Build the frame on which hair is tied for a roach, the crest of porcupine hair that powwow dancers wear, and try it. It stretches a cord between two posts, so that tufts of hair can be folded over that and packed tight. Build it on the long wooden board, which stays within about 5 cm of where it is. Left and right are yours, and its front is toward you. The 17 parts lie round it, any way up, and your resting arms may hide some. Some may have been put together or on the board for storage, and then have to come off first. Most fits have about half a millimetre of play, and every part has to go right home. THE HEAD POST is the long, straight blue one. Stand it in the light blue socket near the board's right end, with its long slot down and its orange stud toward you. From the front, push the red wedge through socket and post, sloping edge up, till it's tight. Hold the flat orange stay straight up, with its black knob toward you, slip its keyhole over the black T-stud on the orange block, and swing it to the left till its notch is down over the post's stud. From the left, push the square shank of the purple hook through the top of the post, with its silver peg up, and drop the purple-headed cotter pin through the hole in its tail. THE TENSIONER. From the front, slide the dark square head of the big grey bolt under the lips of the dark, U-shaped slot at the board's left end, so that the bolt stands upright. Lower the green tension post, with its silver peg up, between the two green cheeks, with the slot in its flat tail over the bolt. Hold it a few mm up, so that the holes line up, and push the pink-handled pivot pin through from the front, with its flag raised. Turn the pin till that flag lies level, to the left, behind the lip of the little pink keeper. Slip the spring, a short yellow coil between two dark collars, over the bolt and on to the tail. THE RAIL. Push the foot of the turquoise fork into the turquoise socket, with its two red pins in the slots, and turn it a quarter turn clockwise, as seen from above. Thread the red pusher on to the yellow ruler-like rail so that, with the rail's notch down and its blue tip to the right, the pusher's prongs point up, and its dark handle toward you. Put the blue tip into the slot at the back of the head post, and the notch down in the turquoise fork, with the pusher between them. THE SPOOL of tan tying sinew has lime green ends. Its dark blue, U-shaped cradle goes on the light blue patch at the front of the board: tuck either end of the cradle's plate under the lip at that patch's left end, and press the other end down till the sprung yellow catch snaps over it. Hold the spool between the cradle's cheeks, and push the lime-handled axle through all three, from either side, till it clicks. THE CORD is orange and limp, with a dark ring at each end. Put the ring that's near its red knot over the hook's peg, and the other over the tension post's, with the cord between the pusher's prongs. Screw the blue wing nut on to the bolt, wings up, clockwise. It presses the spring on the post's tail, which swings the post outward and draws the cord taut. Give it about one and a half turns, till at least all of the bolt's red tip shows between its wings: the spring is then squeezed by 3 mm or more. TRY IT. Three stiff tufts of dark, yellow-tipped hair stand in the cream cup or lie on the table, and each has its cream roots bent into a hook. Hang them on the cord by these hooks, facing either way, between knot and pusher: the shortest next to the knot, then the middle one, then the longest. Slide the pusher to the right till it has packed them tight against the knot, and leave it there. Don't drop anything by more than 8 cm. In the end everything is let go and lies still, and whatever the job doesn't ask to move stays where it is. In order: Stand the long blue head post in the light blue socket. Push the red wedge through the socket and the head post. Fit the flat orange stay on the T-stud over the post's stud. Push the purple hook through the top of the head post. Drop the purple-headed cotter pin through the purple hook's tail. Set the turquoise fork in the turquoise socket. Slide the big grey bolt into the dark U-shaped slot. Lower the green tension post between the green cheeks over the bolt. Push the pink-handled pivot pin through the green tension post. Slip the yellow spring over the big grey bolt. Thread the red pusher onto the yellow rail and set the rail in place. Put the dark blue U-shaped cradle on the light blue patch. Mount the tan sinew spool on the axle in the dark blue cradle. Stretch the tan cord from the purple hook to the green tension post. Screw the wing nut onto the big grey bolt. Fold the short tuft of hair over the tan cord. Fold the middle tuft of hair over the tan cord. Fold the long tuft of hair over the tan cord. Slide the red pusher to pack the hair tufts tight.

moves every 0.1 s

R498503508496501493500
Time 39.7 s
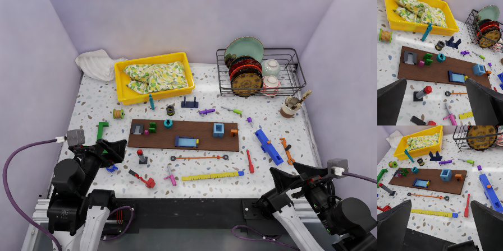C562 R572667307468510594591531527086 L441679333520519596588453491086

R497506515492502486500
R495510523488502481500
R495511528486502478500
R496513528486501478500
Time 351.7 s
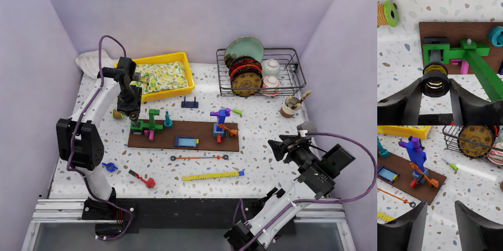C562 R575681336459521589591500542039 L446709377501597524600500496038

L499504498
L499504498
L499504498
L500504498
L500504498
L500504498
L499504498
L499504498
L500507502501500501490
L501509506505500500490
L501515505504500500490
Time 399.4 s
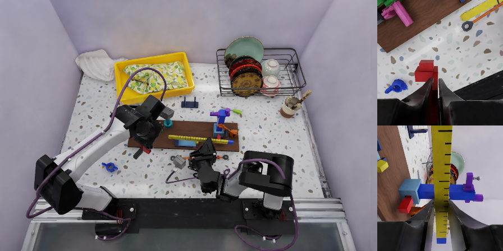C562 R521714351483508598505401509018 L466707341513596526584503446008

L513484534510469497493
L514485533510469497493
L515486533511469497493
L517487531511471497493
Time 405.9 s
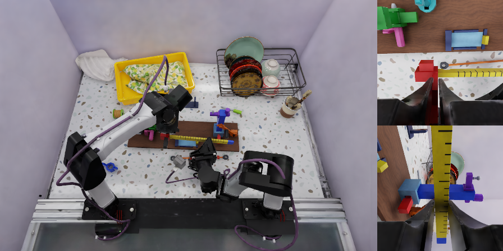C562 R521713351483508598505401509018 L484704354499592539600504492008

L509500500
L510499499500499499493
L508500500
L507500499
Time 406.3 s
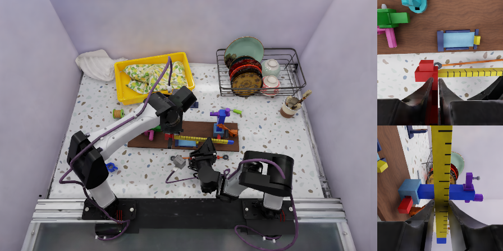C562 R521713351483508598505401509018 L488704354502592540600502492008

L508500499
L508500499
L508500499
L509499498
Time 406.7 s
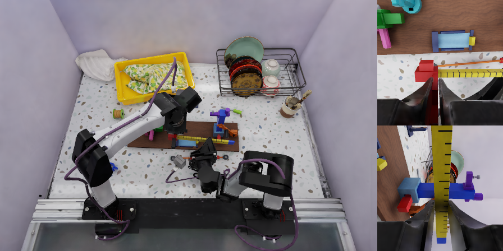C562 R522713351485508598504400509018 L492705354501592540600502492008

L506499498
L505498499
L505498499
L506498499500500501493
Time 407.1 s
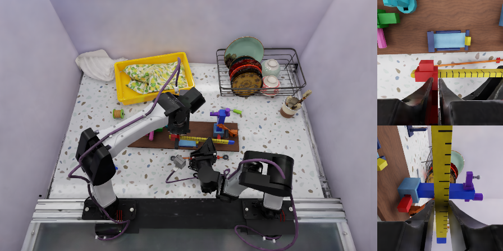C562 R522713351484508598504400509018 L494705353501592539600502492008

L504498499
L501498499
L498498500
L497498500
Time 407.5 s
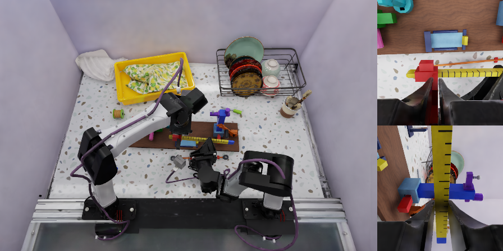C562 R521714351484508598504400509018 L496705353501592539600502492008

L497498500
L497498500
L497498500
L497498500
L498498500
L498499500
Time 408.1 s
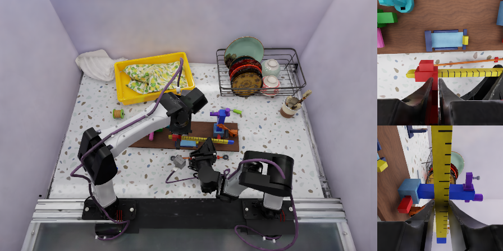C562 R521713351484508598505400509018 L495705353501592539600503492008

L498499501
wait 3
L504499500
L509500499500499501493
L514500498
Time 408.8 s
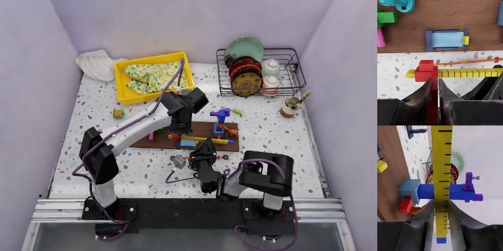C562 R521713351484508598506401509018 L496704353499592539600504492008

L519501498
L521501497
L520501497
L516501498
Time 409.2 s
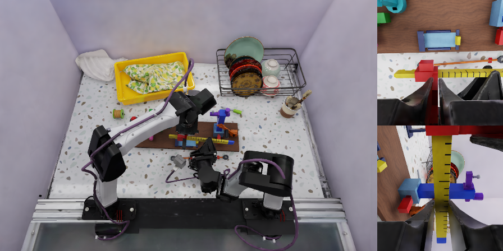C562 R521713351484507598506401509018 L501704353499592539600505492008

L513501498
L512501498
L511500498
L513500498
